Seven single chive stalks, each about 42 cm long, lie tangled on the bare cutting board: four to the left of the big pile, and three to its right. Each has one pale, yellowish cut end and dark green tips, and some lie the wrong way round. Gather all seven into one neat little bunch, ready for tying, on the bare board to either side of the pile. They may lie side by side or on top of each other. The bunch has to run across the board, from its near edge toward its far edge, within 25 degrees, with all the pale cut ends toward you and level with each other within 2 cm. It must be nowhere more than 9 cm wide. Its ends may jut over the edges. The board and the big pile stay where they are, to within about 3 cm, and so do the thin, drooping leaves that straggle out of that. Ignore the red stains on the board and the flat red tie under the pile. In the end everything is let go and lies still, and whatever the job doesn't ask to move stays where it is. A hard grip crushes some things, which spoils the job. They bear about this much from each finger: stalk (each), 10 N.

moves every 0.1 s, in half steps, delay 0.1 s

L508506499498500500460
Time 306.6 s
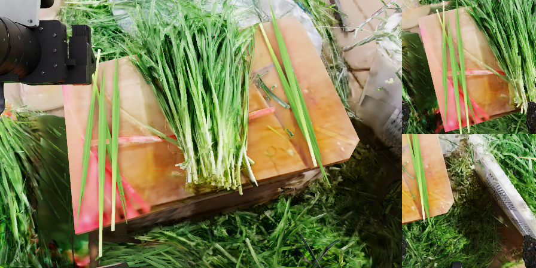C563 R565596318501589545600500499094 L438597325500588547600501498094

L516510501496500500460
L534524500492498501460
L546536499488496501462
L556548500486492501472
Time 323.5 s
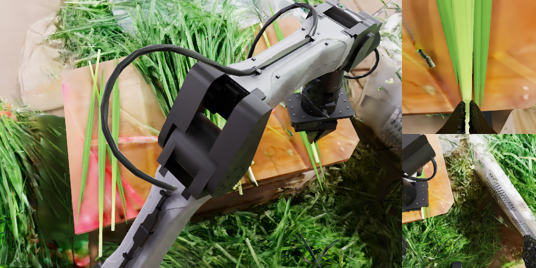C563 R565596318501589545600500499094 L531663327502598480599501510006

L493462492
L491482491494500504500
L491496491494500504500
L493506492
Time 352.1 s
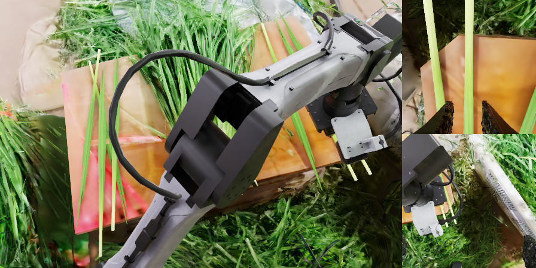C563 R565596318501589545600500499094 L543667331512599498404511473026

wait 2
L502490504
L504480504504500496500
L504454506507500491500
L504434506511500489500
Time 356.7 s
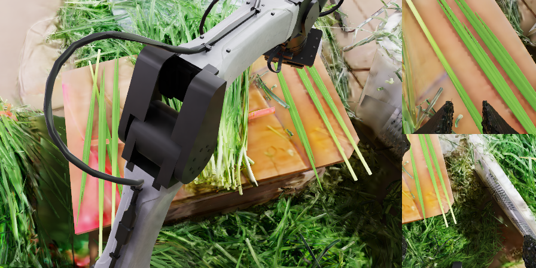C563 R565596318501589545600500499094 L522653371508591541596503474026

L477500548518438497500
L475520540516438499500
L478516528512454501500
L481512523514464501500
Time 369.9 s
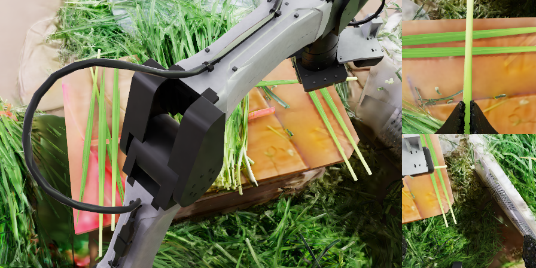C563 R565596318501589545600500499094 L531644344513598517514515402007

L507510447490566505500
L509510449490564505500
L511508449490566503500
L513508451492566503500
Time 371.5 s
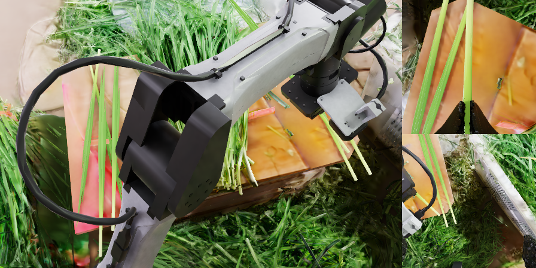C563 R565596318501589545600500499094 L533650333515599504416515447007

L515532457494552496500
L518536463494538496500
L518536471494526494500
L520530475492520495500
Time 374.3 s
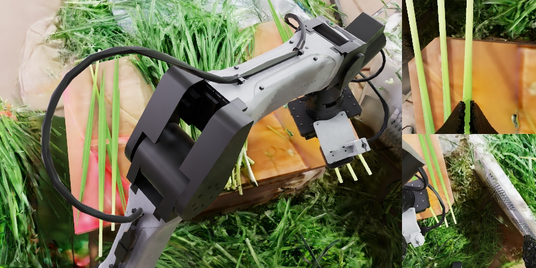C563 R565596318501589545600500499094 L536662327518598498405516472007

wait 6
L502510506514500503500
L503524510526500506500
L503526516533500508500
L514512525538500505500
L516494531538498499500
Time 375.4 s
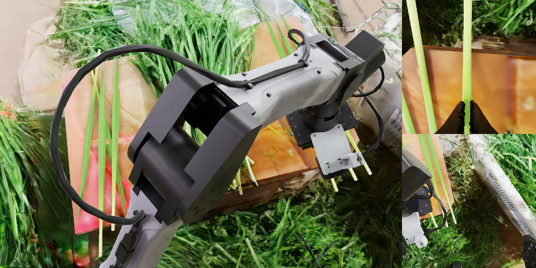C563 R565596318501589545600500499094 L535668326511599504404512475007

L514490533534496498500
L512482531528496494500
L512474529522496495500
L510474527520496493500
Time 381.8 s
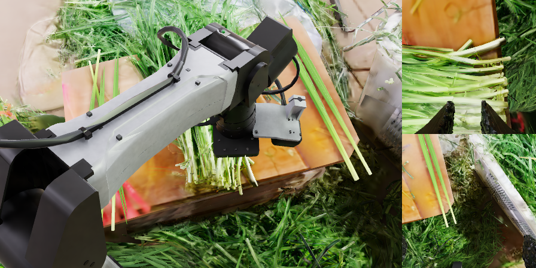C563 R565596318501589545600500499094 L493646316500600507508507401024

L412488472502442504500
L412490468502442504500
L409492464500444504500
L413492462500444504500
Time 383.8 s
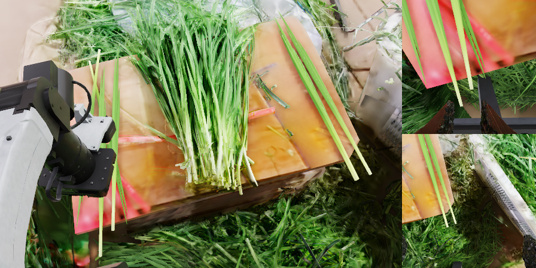C563 R565596318501589545600500499094 L436650296501600493600499496024

L480540501512486503500
L482542503512488503500
L482538503510490503500
L484532505510492503500
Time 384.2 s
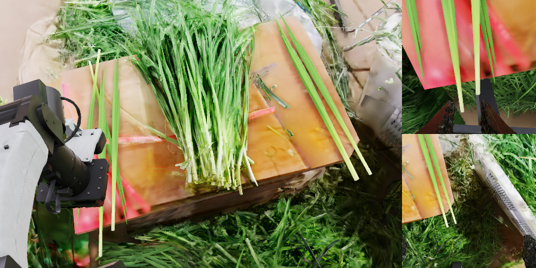C563 R565596318501589545600500499094 L433655295502600495600499504024

L488526505508494503500
L490526501506496504500
L490526501506496504500
L492528499506496504500
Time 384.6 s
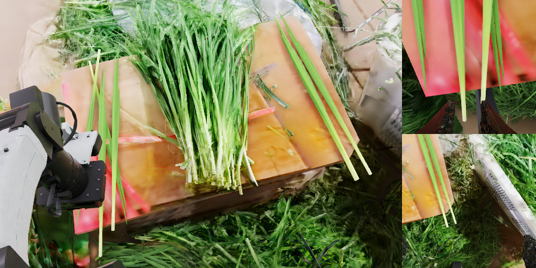C563 R565596318501589545600500499094 L432658296502600497600499507024

L492528497506496504500
L492524499504496504500
L494518498504498504500
L494512500
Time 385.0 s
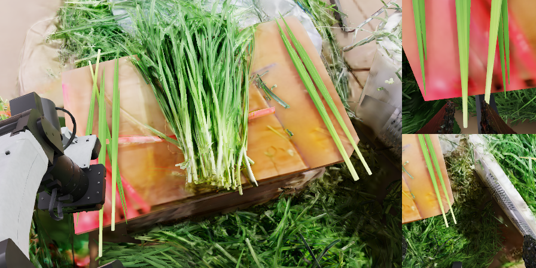C563 R565596318501589545600500499094 L431660295502600497600499509024

L496510498
L496510496
L498510496
L498508496
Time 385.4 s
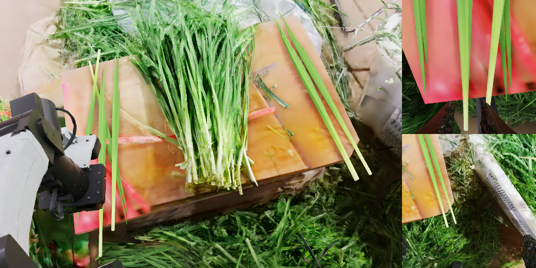C563 R565596318501589545600500499094 L431661295502600497600499509024

hold
L494496502
L496496502
L496496500
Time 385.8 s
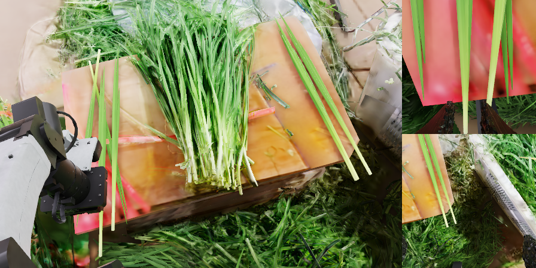C563 R565596318501589545600500499094 L431662295501600499600499509024

hold
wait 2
L498508498
L496516498
L494526498
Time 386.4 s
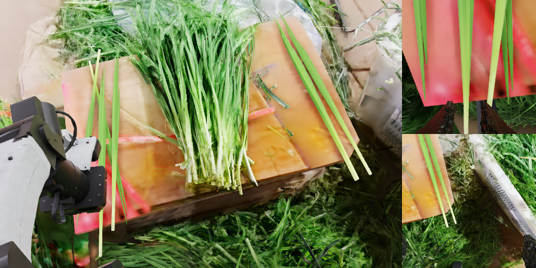C563 R565596318501589545600500499094 L431662295501600499600499510024

L492530501
L492526503
L494526504
L496526504
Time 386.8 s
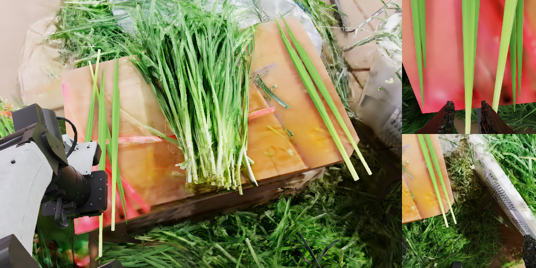C563 R565596318501589545600500499094 L430665295500600500599500510024

L498526502
L498526500
L498524500
L498520500
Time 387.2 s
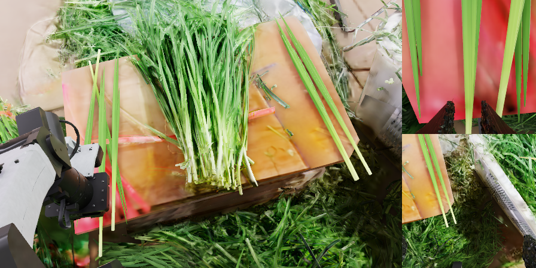C563 R565596318501589545600500499094 L430668295500600500599500510024

L498518500
L498514500
L498512498
L500510496
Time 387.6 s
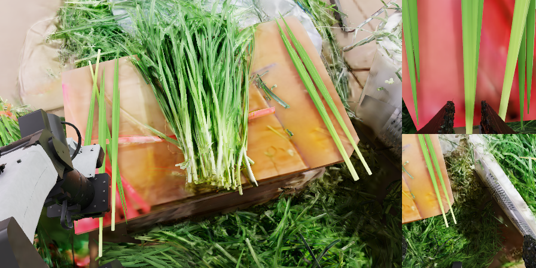C563 R565596318501589545600500499094 L430669296500600501599500510024

L500508496
L500508496
L500508496
L500506496
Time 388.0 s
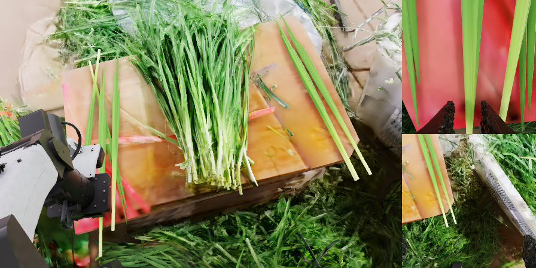C563 R565596318501589545600500499094 L430670295501600500600499510024

L498504498
hold
hold
hold
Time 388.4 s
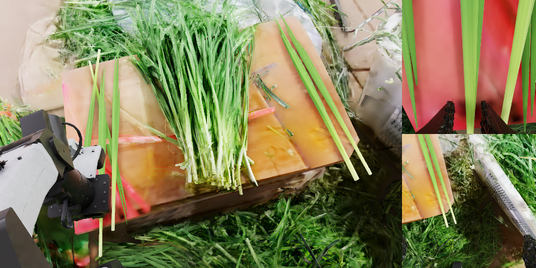C563 R565596318501589545600500499094 L430670295501600499600500509024

hold
L500500500500500500483
L502500500500500500483
L502500500500500500493
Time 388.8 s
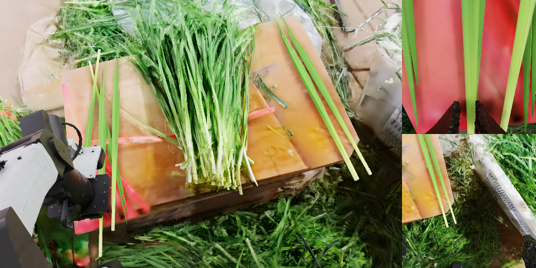C563 R565596318501589545600500499094 L430670295500600499600500509006

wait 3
L500492500
L500484500
L500464500
L500444500
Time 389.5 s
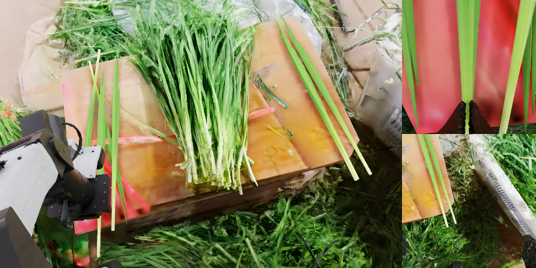C563 R565596318501589545600500499094 L430670295501600499600500509006

L500430500
L500428502
L504448496
L505466492
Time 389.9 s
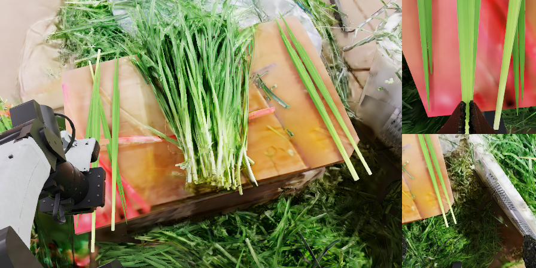C563 R565596318501589545600500499094 L429663296500600500600500509006

L505476492
L504476498
L502476500
L500476502
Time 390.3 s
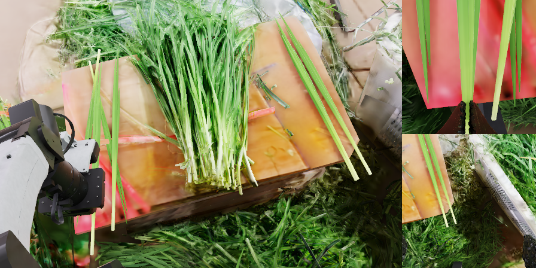C563 R565596318501589545600500499094 L430663295501600498600499509006

L500480504
L500488502
L502494500
hold
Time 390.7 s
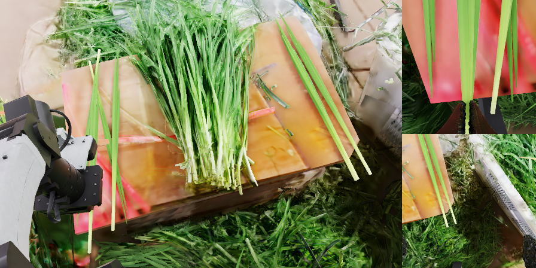C563 R565596318501589545600500499094 L430660295500600499600500509006

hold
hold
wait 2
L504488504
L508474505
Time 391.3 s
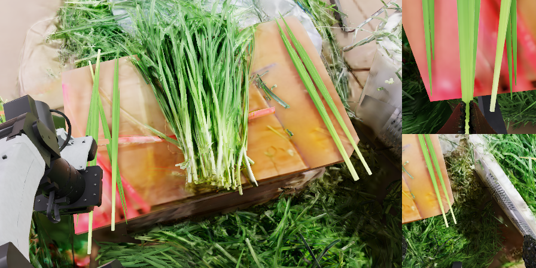C563 R565596318501589545600500499094 L430660295500600499600500509006

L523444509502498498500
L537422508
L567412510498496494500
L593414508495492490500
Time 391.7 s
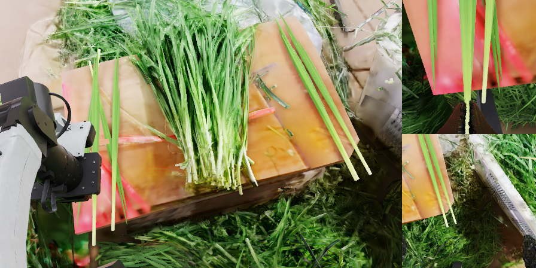C563 R565596318501589545600500499094 L433648300498600504600501507006

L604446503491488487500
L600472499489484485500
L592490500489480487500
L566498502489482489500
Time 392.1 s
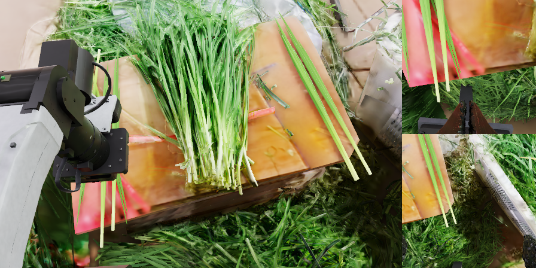C563 R565596318501589545600500499094 L449639302502600504600498506006

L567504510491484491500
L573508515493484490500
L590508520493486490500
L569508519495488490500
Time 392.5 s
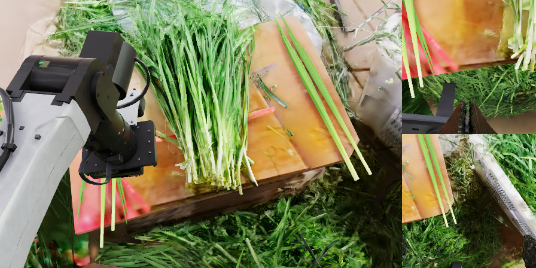C563 R565596318501589545600500499094 L460638303505600502599495510006

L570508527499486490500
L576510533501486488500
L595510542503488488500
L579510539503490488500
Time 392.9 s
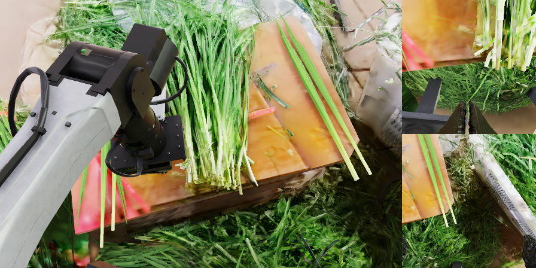C563 R565596318501589545600500499094 L470638305507600500599493513006

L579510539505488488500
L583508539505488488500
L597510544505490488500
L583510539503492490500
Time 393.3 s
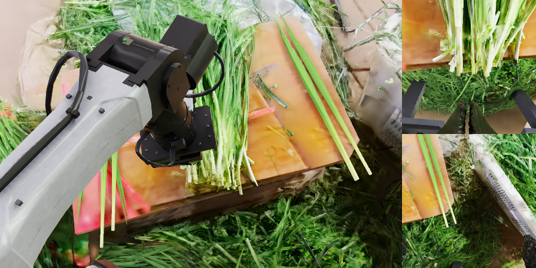C563 R565596318501589545600500499094 L481638308510600502598490515006

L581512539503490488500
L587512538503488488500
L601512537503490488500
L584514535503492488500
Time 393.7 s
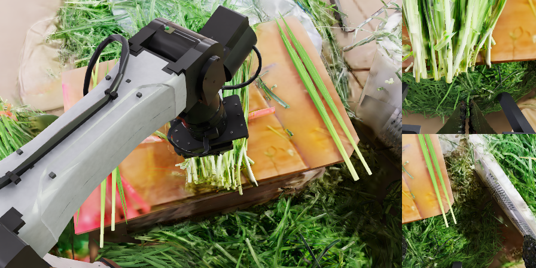C563 R565596318501589545600500499094 L493638312512599503598487518006

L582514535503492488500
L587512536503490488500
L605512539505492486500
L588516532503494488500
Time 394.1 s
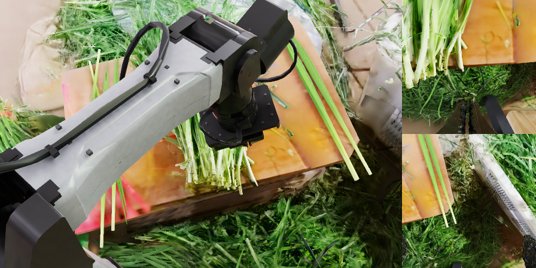C563 R565596318501589545600500499094 L504638315516599505597484520006

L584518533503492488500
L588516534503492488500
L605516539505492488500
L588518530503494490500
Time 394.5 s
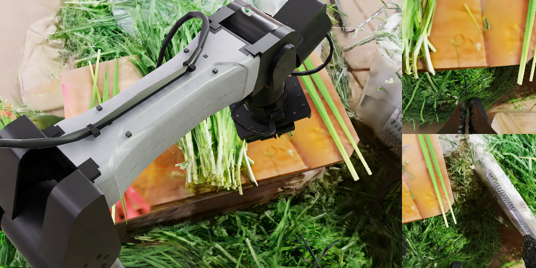C563 R565596318501589545600500499094 L515638318519598507595480523006

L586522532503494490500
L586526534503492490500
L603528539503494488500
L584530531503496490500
